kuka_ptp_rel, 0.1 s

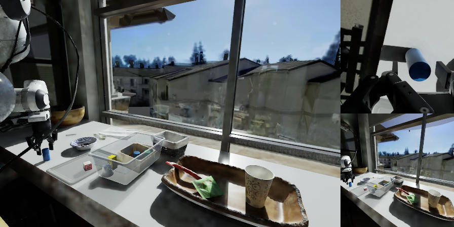R joints 54 31 -2 -121 -1 152 128, 345 455 51, 0 -1 -100, 97 26 -1, 58. Camera -13 -469 435, 84 49 -22, 50 -86 2

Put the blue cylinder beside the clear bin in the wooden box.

PTP_REL {A1 0.20, A2 -0.05, A3 -0.21, A4 0.11, A5 -0.25, A6 -0.72, A7 0.21}
GRIP(17.8)
